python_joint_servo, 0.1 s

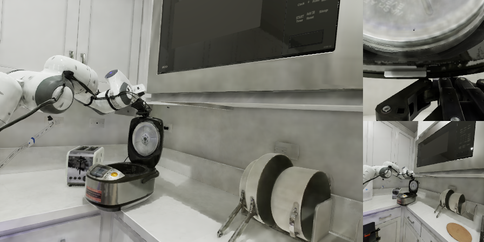R joints 15 30 14 -71 -31 153 29, 808 366 404, 79 23 -57, -25 97 3, 0. Camera 76 -695 443, 68 73 -3, 73 -68 8
arm.servo_j([0.258, 0.527, 0.252, -1.231, -0.544, 2.665, 0.508])
arm.gripper.move(0.000)

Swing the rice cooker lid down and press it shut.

arm.servo_j([0.243, 0.368, 0.261, -1.459, -0.536, 2.666, 0.527])
